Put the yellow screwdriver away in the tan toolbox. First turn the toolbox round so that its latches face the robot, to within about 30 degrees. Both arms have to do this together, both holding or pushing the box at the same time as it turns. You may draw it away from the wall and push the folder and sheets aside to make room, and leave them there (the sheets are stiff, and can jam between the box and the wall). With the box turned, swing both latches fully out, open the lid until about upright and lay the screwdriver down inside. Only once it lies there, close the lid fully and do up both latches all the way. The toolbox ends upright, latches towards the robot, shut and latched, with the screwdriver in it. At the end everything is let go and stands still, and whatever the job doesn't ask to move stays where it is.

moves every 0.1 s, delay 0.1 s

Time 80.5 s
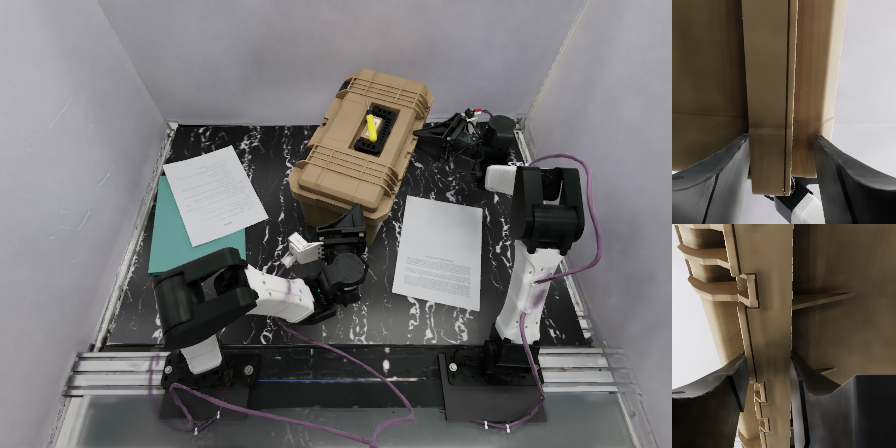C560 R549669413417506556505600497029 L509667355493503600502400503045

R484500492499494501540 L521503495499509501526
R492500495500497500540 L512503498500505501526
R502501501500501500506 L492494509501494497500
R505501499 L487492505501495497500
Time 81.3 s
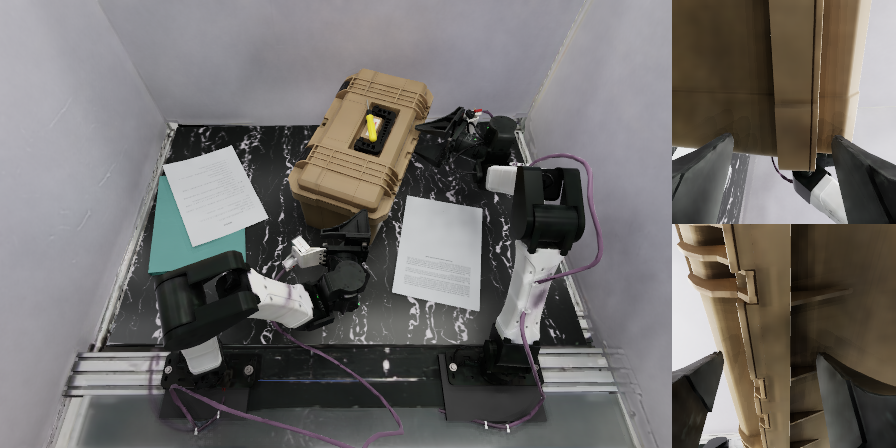C560 R550670413417506556504600496070 L509673351501506600510401506072

R513495472499505502500 L461477509502516490500
R501487462502508501500 L465476519503516488500
R491480457505511501500 L470479519503517489500
R488480466506510500500 L485478511504516489500
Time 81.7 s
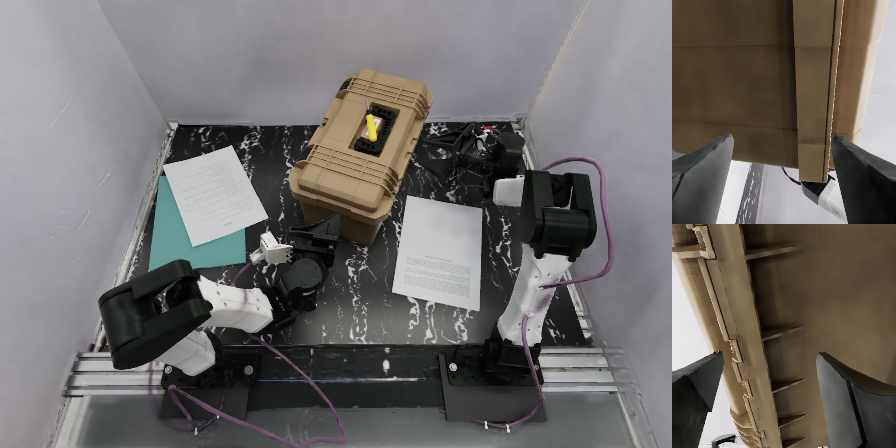C560 R554674404421509560503599489070 L495675352513511599513401509072

R484481467506511500500 L488473509505516488500
R481486467505513500500 L487471509506516488500
R481492468503511501500 L486472508506513489500
R481490466504512501500 L482472510506512490500
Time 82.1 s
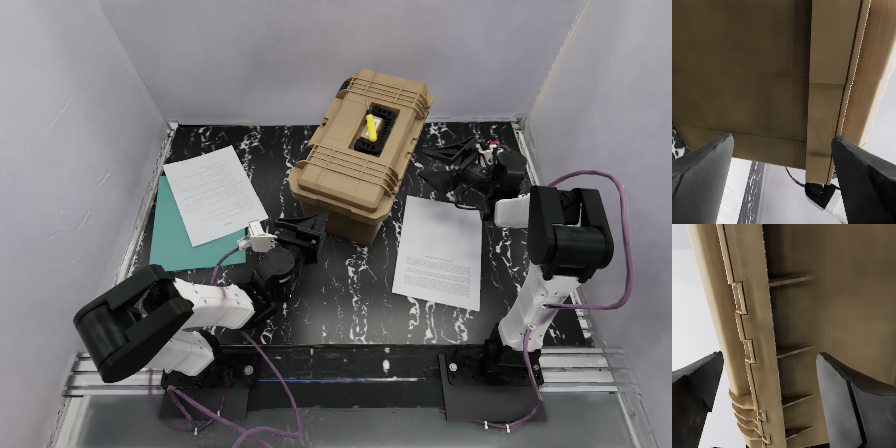C560 R552672393428509569503599490070 L489677355526514596512401511072

R484487467505514500500 L485472508506514490500
R487490469504513500500 L487473506506513491500
R485488466504513501500 L482475508507512492500
R486489466505515501500 L482475506507515492500
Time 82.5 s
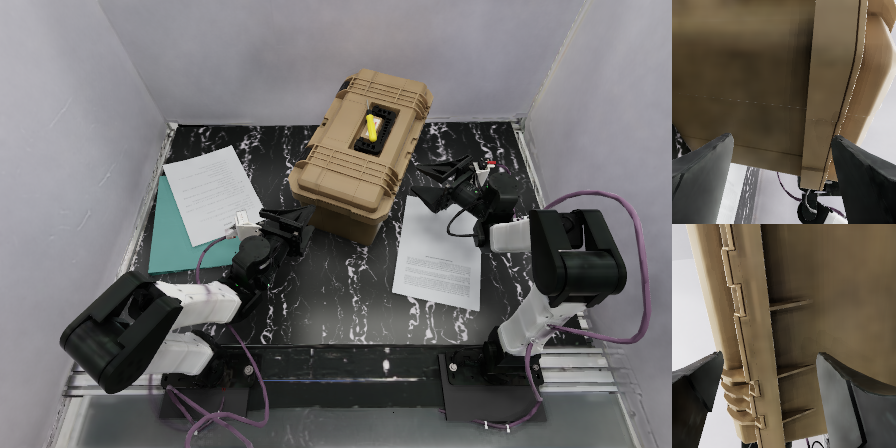C560 R547672383436509576503600491070 L483676358535515593510401512072

R489495472503513501500 L486474505507512492500
R488493471503512501500 L482473507508513492500
R491491473504514501500 L483474506508515493500
R491496466502515502500 L477474509508517494500
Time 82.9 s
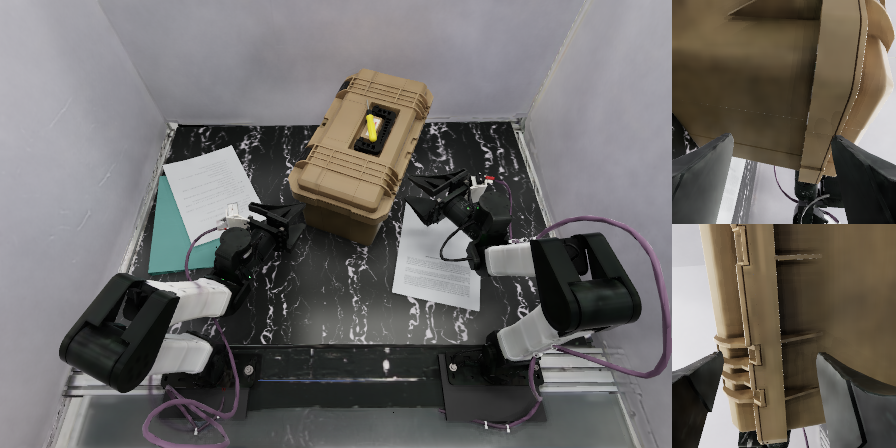C560 R543671374444508582504600492070 L477677360545516588509401513072

R489496463502515502500 L472473514509518494500
R493497468501515502500 L475468519511522494500
R496500472500516501500 L476466524512525494500
R499505476498515501500 L484466531513524495500
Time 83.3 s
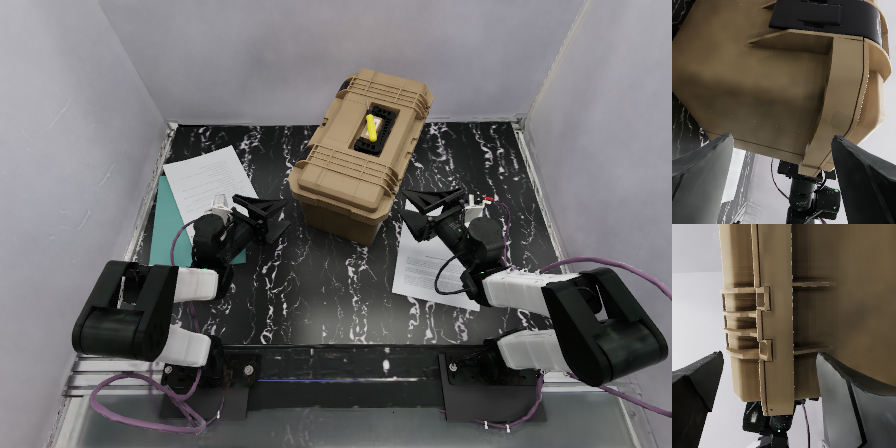C560 R537667362453504588503600497070 L466679367558518580505402518072

R501510480497514500500 L491466535514522496500
R503513483496513500500 L497469538514520497500
R504514484496512500500 L503472540512515498500
R503513483496511500500 L506474542510510499500
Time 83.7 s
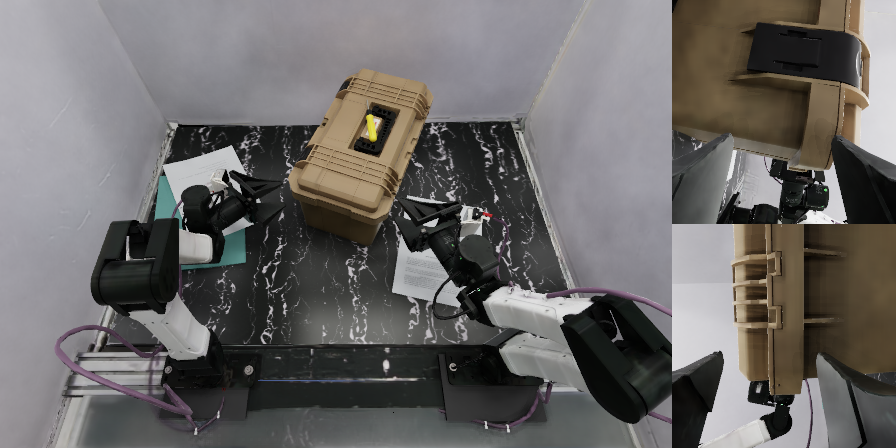C560 R535667357460503592502600498070 L465677377571512569504401513072

R503512483496510500500 L508476543509506499500
R504512487496508499500 L505477533508504499500
R504513488496508499500 L509479533508503499500
R502515488496508499500 L509480536507502499500
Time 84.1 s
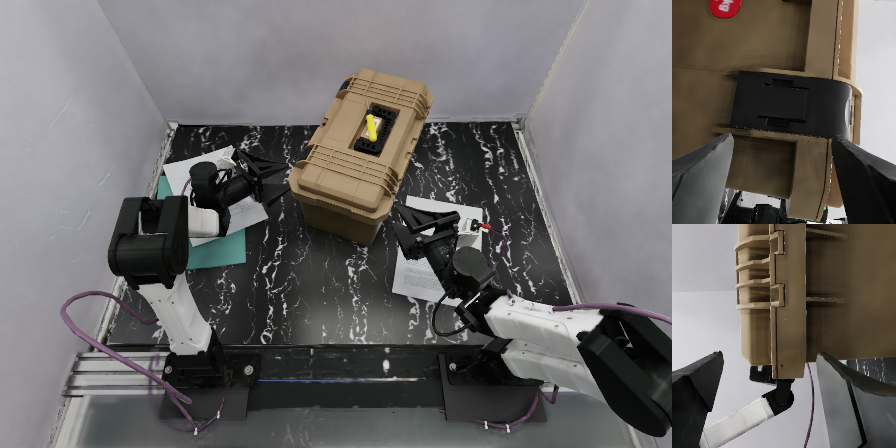C560 R534666353466502594502600498070 L468676389576511564505401511072

R499516484496508499500 L511478545508502499500
R501514487496506499500 L507477537508501499500
R502513489497508499500 L505478537507500499500
R502512490497508499500 L505478540506499498500
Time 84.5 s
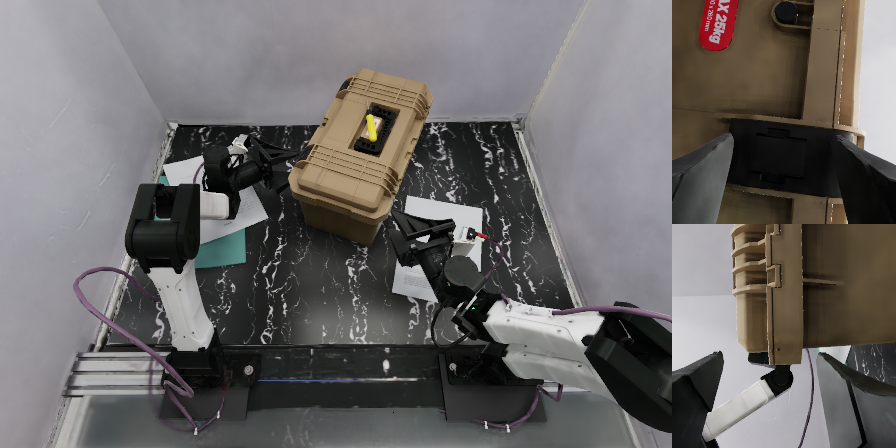C560 R531666350470503595502600497070 L474676399579511560505401510072

R497513488497508499500 L508477549507499498500
R498511491498506499500 L506478539507499498500
R497509494498508499500 L506479538506499498500
R494503496499509501500 L505478540505499498500
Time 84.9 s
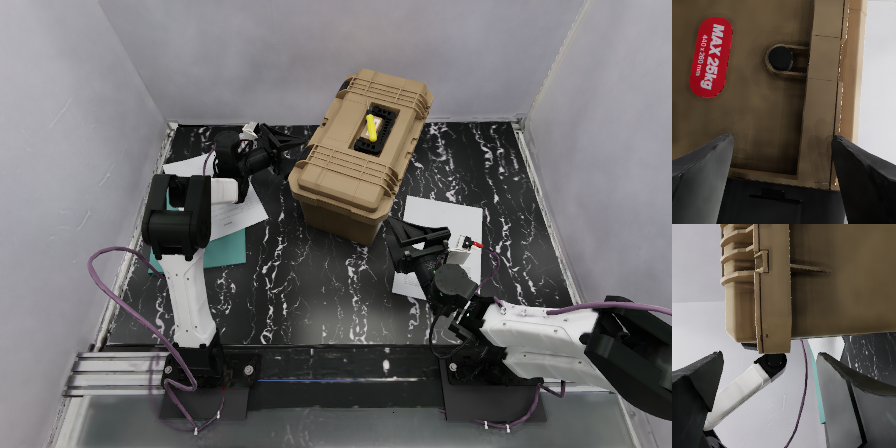C560 R529669347475506597504600495070 L479677409581510558506401509072

R488499495500509502500 L507475550506499498500
R490495496501507503500 L504476539506498498500
R491494499502508504500 L504478535505498498500
R490495500502509504500 L502479531504498498500
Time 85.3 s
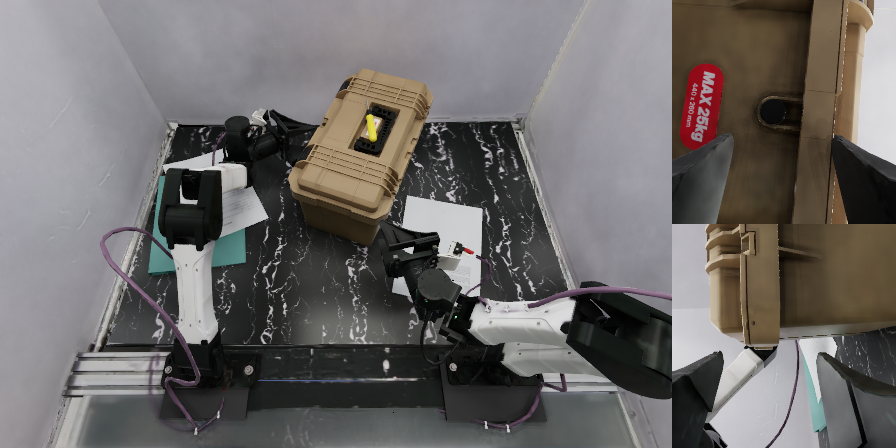C560 R525671346480507598506600494070 L483677421582510556506401509072

R486495500501508504500 L501476535505498498500
R486495499501507504500 L500477531505498498500
R491494499501506504500 L499477526505498498500
R495497498501505503500 L497477521506498498500
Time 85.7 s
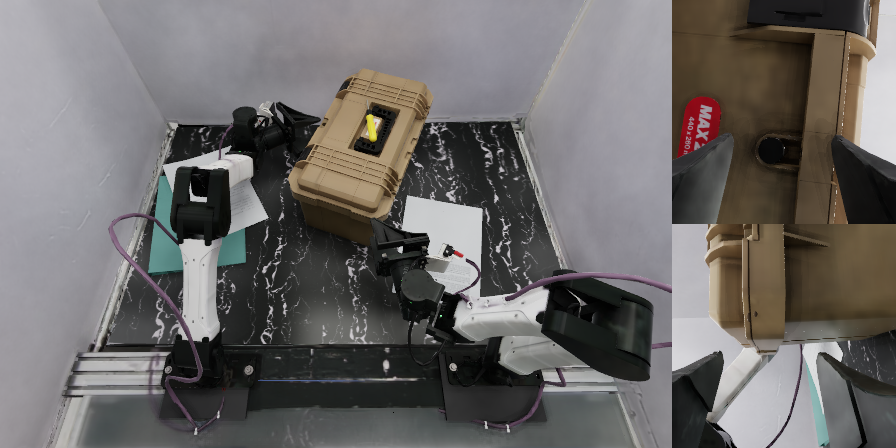C560 R521670347486506599505600495070 L486677428583510555506401509072

R495499498501504502500 L496476519506498498500
R494499497501504502500 L495476517506498498500
R492499497500504502500 L494474517507498498500
R491498497500503502500 L495474516507498498500
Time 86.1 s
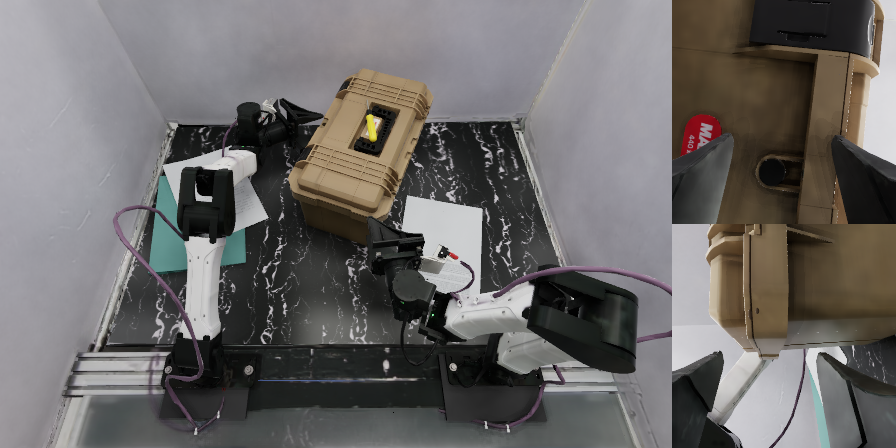C560 R519670347490505599504600495070 L488678432583511554507401511072

R492499497500503502500 L495474516507498497500
R493502497500503500500 L495475515507498497500
R496504496 L494475512507498498500
R498503495 L493474509507497498500
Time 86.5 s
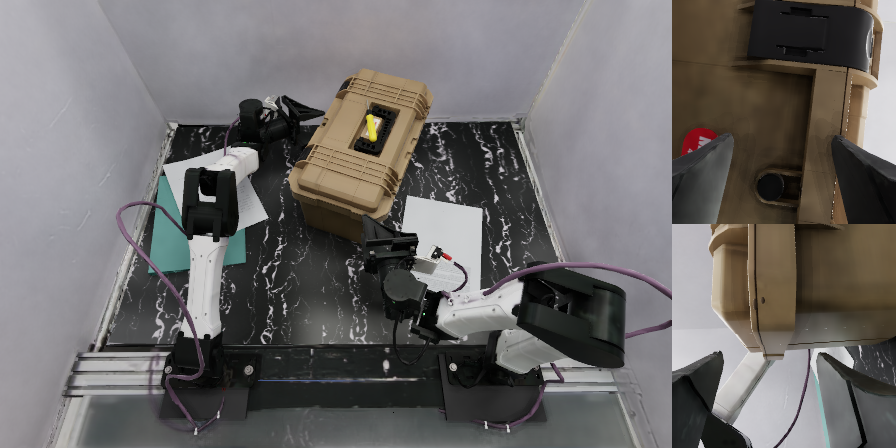C560 R516669348492504600503600496070 L489678435583511554507401511072

R500501495 L491473508507497497500
R499501495 L491471508508497497500
R499501495 L491471508508497497500
R498502495 L491471508508497497500
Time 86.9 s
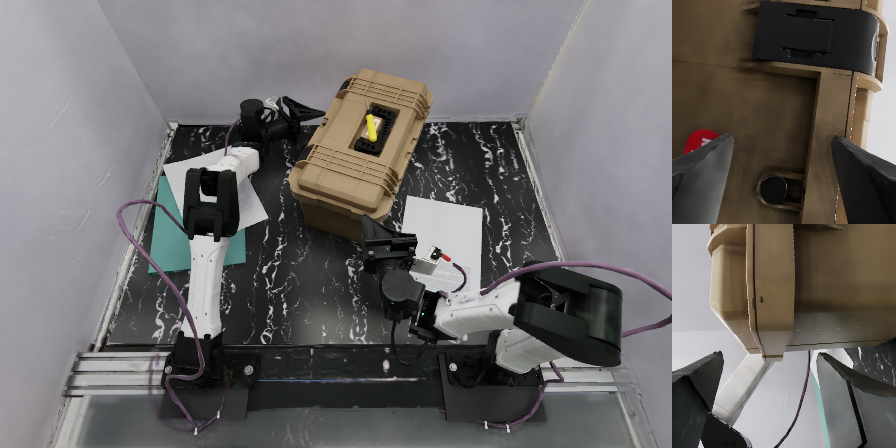C560 R516669348493504600503600496070 L489679435583512554507401512072

R499502496 L491471508508497497500
R500502498 L492474507508498498500
L493480504506498498500
L495487502504499499500
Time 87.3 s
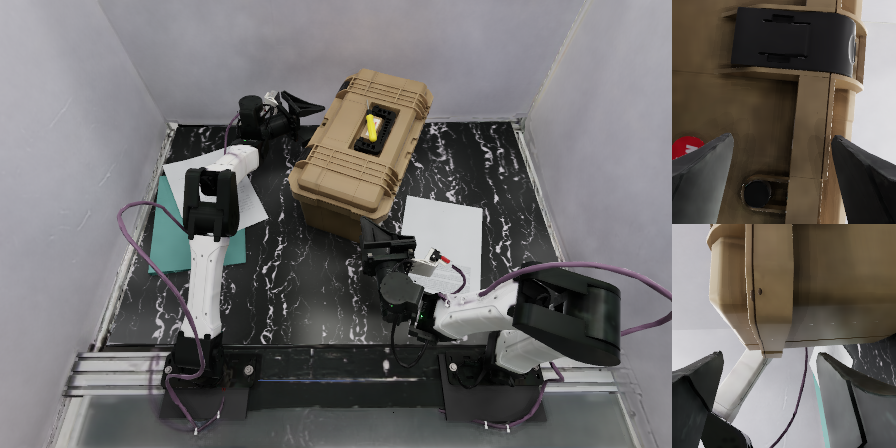C560 R515669347493504600503600496070 L489674436583508555505400507072

L495493501
L496495500
L497496500
L499497499
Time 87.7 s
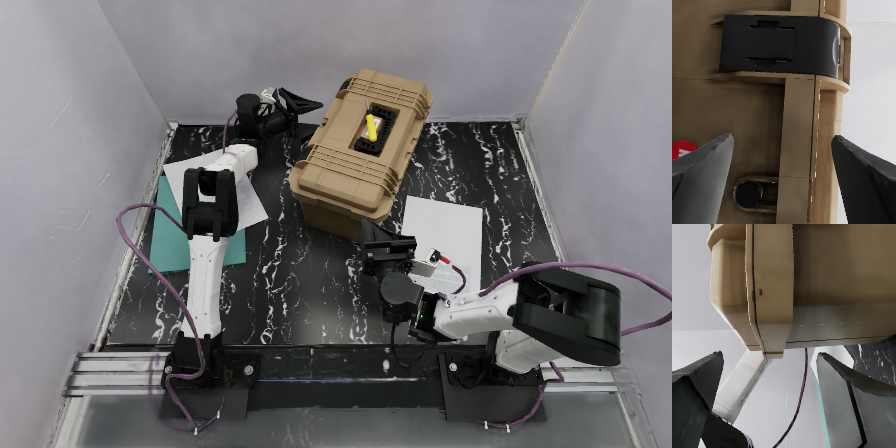C560 R516669347494504600503600496070 L488673437582506556504400505072

L501497498
L501497498
L501497498
L501497498
L501497498
L501497498
L501499499
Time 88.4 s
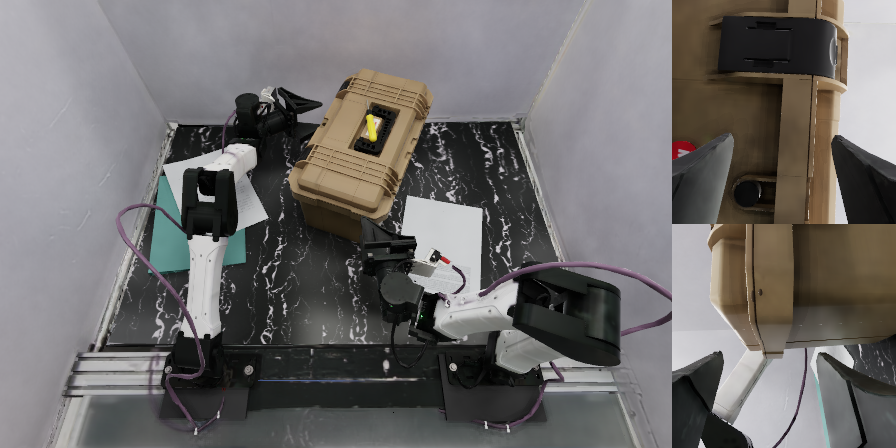C560 R516669347494504600502600496070 L487672437582506556504400504072

L501502499
L501505499
L501505500
L500505500
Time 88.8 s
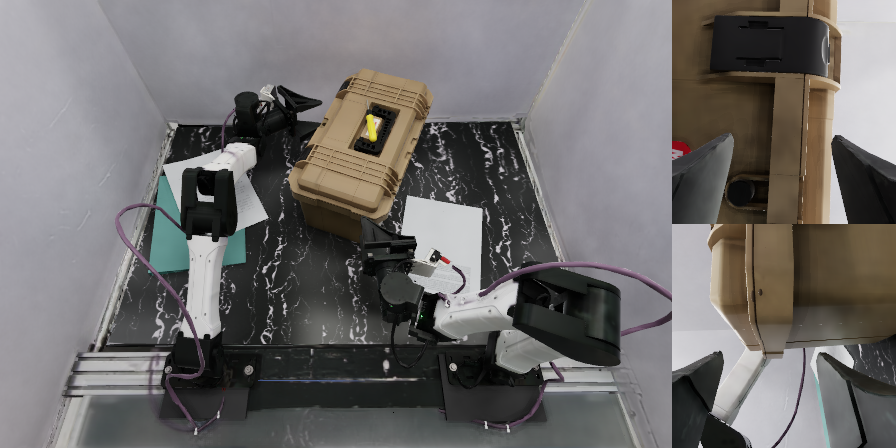C560 R516669347494504600502600496070 L487671437582505556504400504072

L500504500
L500504500
R500501505 L504503501
R499500511 L508503501
R499500520 L514502503
R498498526 L518501504
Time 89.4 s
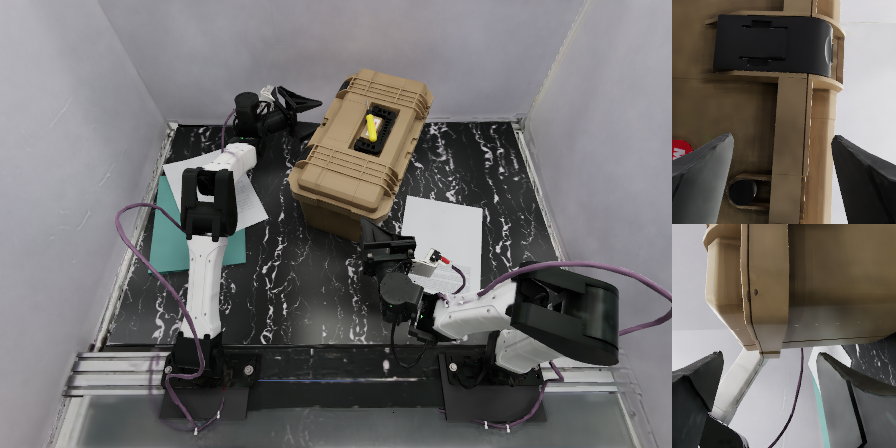C560 R516671348493505600504600495070 L487671437582506557504400505072

R497494528 L521500505
R493489523501499503500 L524502505
R493488518501498503500 L522507505498500500500
R494488515501499503500 L519513506
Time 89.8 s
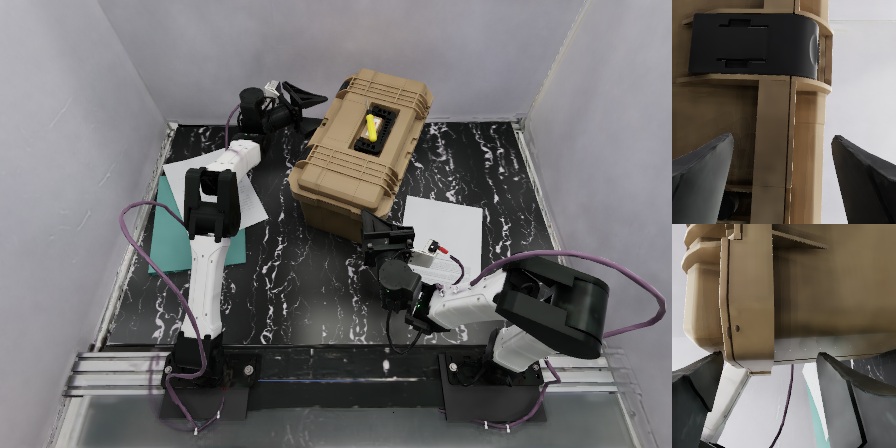C560 R516672354494506600504600494070 L492667437583505556504400502072

R496491513 L516519507496499500500
R497492513 L513522507496499500500
R499493512 L513524507495499500500
R500493511 L514523507495500500500
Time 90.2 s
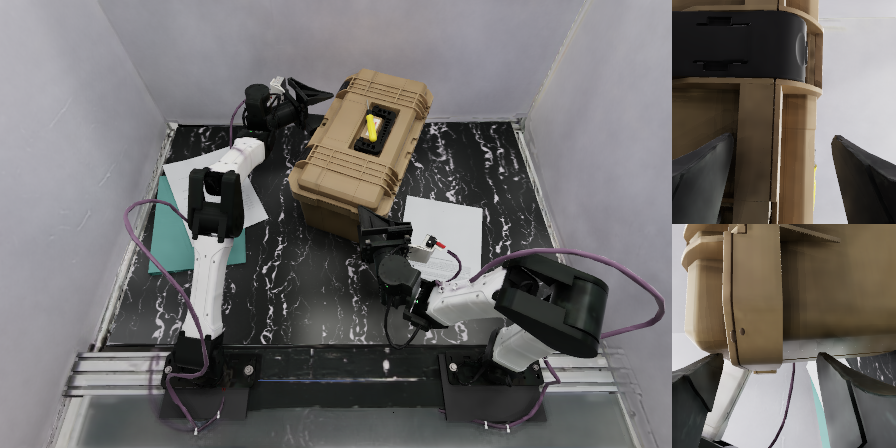C560 R514671355491506599503600494070 L495665437583504556504400502072

R502493510 L515521507496500500500
R502493510501503501460 L513520505496500500500
R503493510501503501460 L511521504496500500500
R503493510501503501460 L508521504496500500500
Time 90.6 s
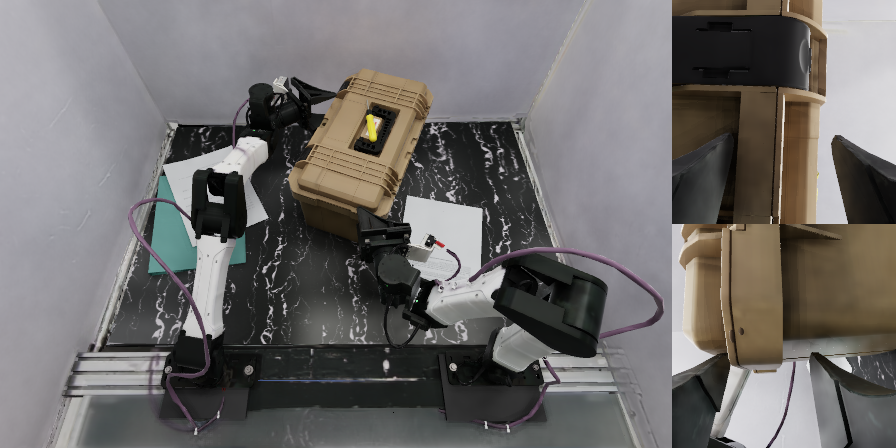C560 R514670355490505599502600495046 L497666438582505556505400502072

R504499508499502498468 L507520504496500500500
R505501508499503498472 L507520504496500500500
R504501508499503498472 L506520504497500499500
R504501508499503498472 L506519503497500500500
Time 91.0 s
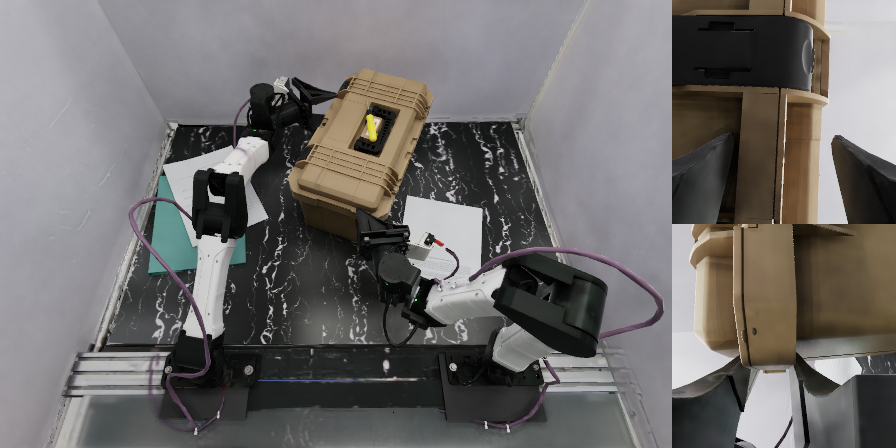C560 R513669355490504599500600496029 L497667439582505557505400503072

R505501508499503498490 L505514501497500499460
R505501508499503498490 L503503501499500499460
R505501508499503498490 L501494500501500499460
R504501508499503498490 L501504498498501501465
